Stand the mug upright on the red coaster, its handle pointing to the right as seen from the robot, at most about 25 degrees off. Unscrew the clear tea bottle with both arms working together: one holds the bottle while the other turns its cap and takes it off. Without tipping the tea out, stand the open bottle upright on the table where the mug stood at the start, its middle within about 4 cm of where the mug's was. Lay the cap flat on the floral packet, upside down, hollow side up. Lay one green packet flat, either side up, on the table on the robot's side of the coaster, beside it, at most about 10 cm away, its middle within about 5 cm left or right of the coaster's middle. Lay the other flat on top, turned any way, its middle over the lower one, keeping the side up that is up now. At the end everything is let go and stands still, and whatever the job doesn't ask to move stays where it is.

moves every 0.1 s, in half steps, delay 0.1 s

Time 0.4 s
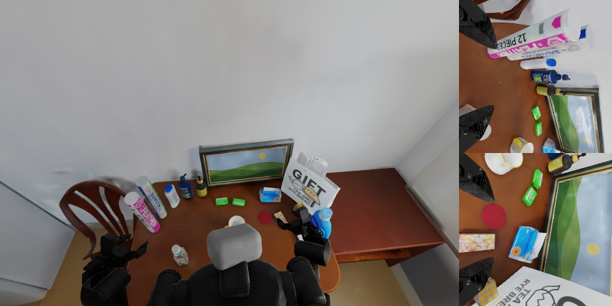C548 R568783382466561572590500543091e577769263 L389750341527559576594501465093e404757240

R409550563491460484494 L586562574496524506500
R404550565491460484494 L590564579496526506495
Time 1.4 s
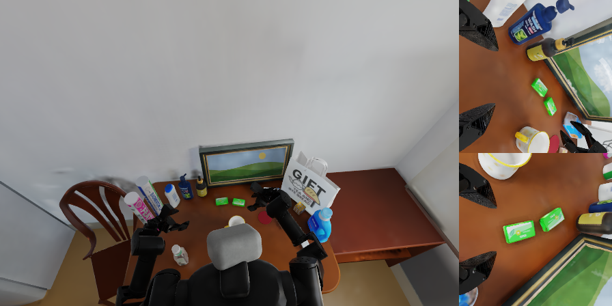C548 R521808414449582527538494592075e583756319 L430782381546567558573508432086e398759267

R469520529496486491500 L584564579497524508500
R487510516498494496500 L585564577496524506500
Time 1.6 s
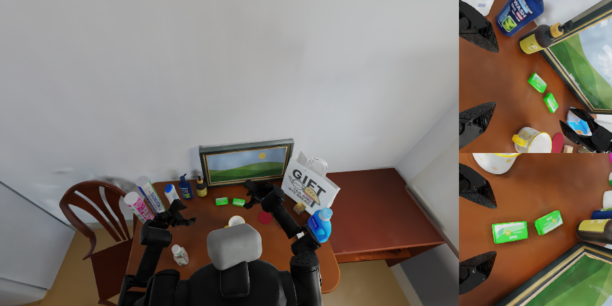C548 R516811418450584521531495595075e578753326 L439789389549569553567509426082e398759277

R495502504 L584564579496522506500
L584562579497522508500
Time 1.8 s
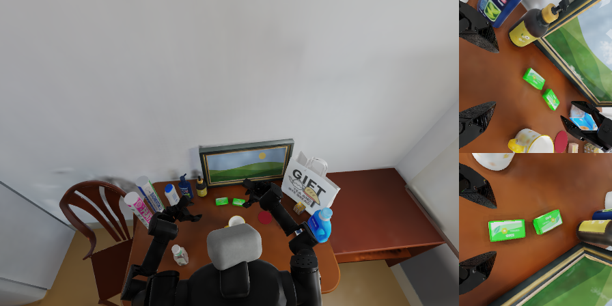C548 R514811419450584520529495595075e576751328 L447796397551571548560510421082e401759286

L584562579497522508500
L582558574496520506500
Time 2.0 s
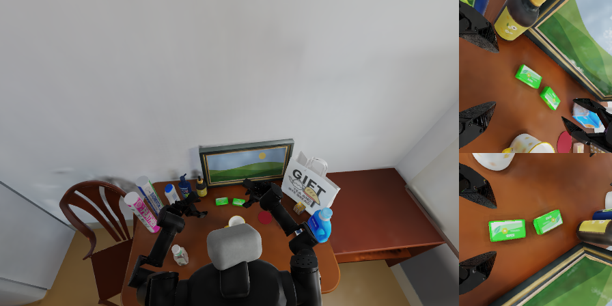C548 R514811419450584520529495595075e576751328 L455802406553573544554511416082e405758296

L578556569496520506500
L554540551496514506500
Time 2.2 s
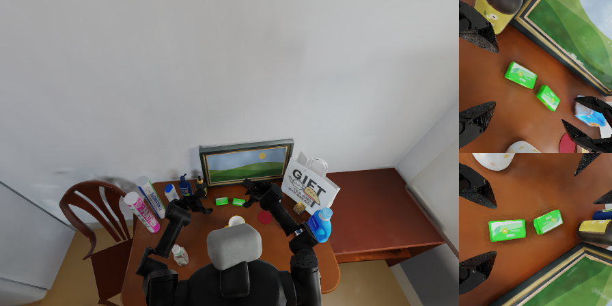C548 R515811419450584520529495595075e576751328 L463808413554574539547511413082e411757305

L536526533497510503500
L518510516
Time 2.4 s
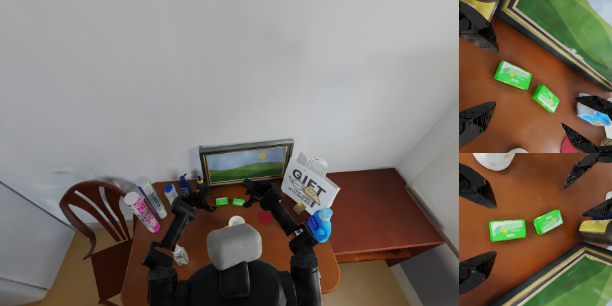C548 R515811419450584520529495595075e576751328 L468812418555576535543511410082e415755312

L506504504
hold
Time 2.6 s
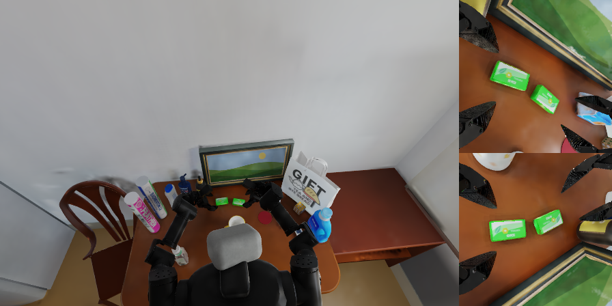C548 R515811419450584520529495595075e576751328 L469813419555576535542511410082e417754314

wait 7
R494508502 L506506504
R491516504 L512514508
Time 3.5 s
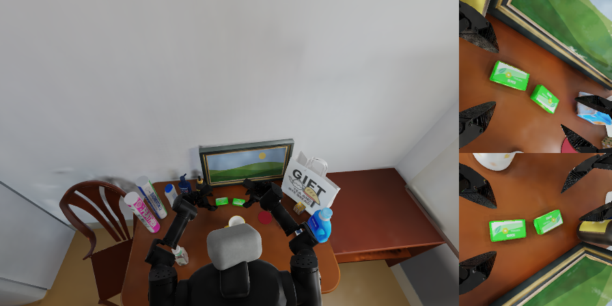C548 R515812419450584520529495595075e576751328 L469813419555576534542511410082e417754314

R477532508 L522530515
R470546511 L528542520
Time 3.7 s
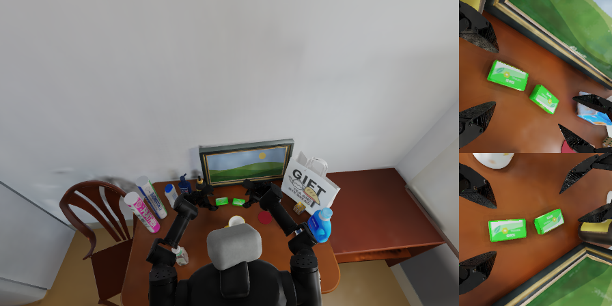C548 R514814420450584520530495595075e575752328 L471815420555576534541511410082e419754315

R467552510 L533546521
R468552512 L533546521
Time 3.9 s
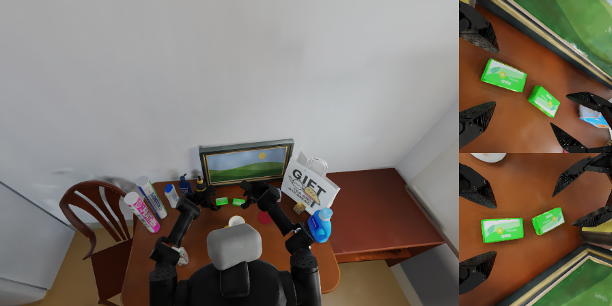C548 R510819421450584520529495595075e571752329 L474819423555576534541511410082e423754317

R475538508 L524534516
R485524504 L516524511
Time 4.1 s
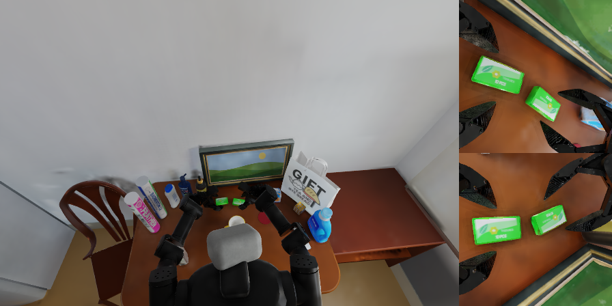C548 R507824422450584520529495595075e567752330 L478824424555576534541511410082e427753320

R493510505501500497460 L505510507500498500460
R497502503501500497460e503492507 L501504502500498500460e495494504
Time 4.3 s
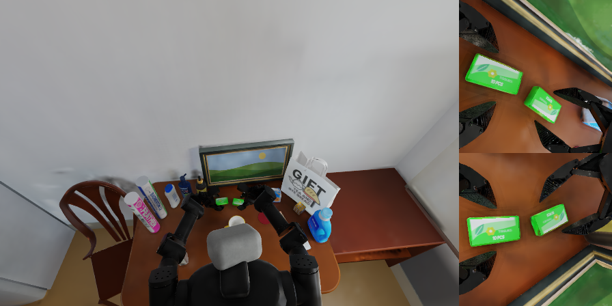C548 R506826422450585520530495595071e566751331 L479825425555576534541511410079e429752321

R497498503500500500460e505492507 L498500501500500500460e493494503
R503500503500500500460 L494502501499500503460
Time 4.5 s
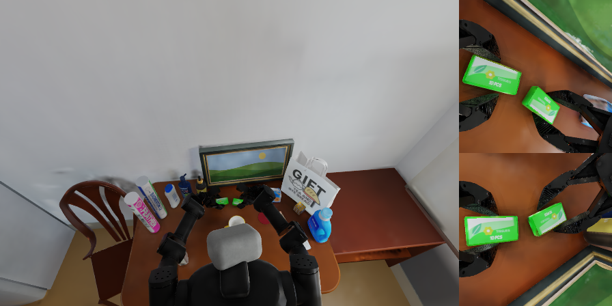C548 R506826422450584520529495595044e566751332 L480826425556576534542510410051e429752322

R500500500500500500461 L494502501501498502460
R500500500500500500461 L496502500500498500460
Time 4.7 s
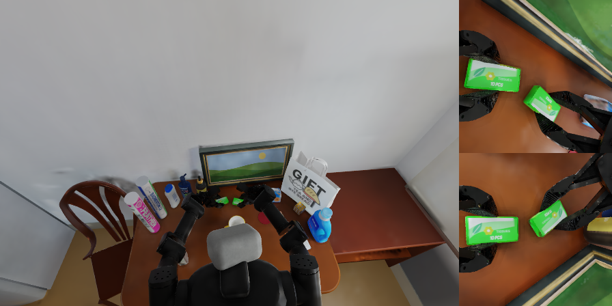C548 R506826422450585520529495595040e566750332 L479825426555576534542511410041e429752322

R500500500500500500461 L497502499500500500460
L497502499500500500460
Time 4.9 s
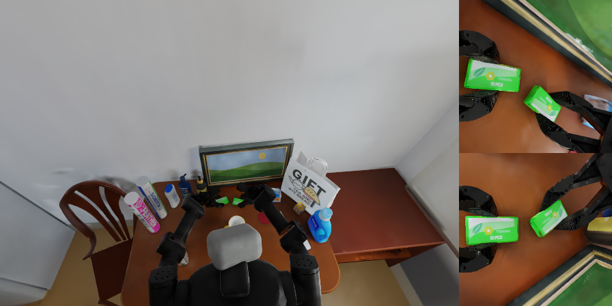C548 R506826422450585520530495595040e566751332 L479825426555576535542511410041e429752322

hold
hold
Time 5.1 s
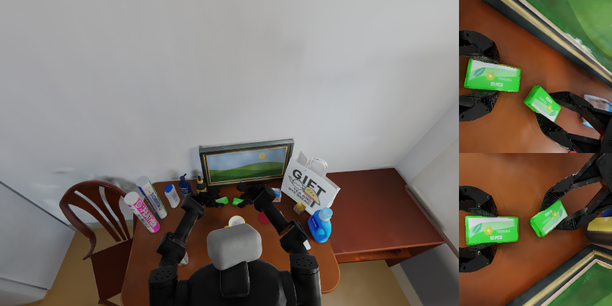C548 R506826422450585520530495595040e566751332 L479825426555576535542511410041e429752322

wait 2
R503486497
R507470495
R520456481
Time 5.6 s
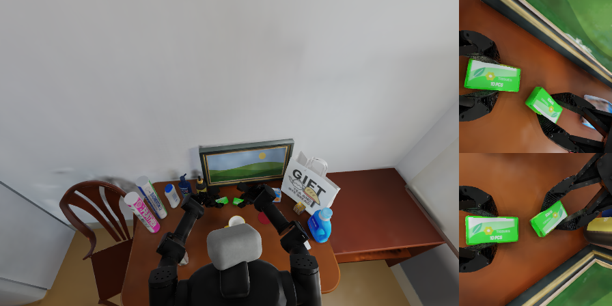C548 R507824422451585520530495595040e567751331 L479825426555576535542511410041e428752322

R535450465
R556466439502496499490
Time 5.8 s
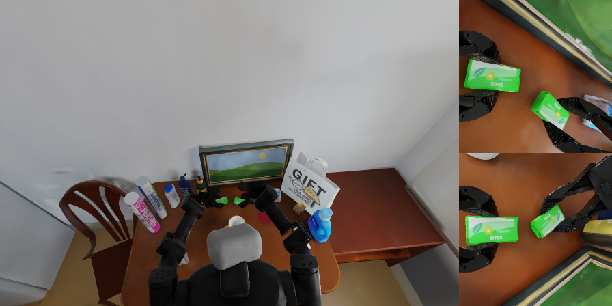C548 R509820419451585519530496595040e572752329 L479825426555576535542511410041e428752322

R567480419
R577494406
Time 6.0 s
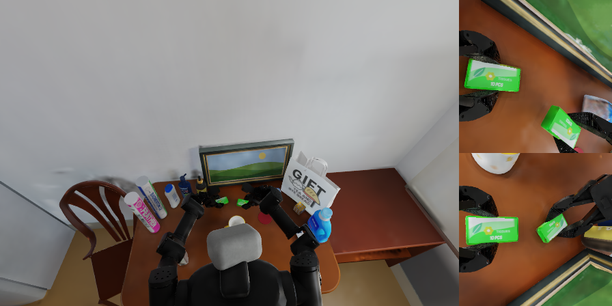C548 R516816413451585519528494596040e580753324 L479825426555576535542511410041e428752322

R576496404500496500490
R578498403
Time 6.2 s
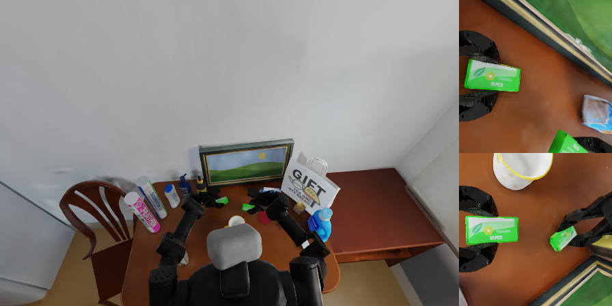C548 R523815403451585519528494596040e590755315 L479825426555576535542511410041e428752322

R580498402500496500490
R577500406
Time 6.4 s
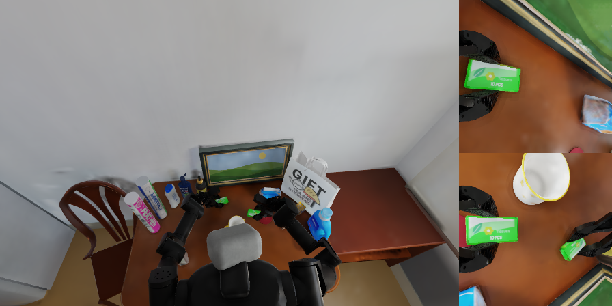C548 R532815393450585518526495596040e598754306 L479825426555576535542511410041e428752322

R578504408500496500490
R562520426
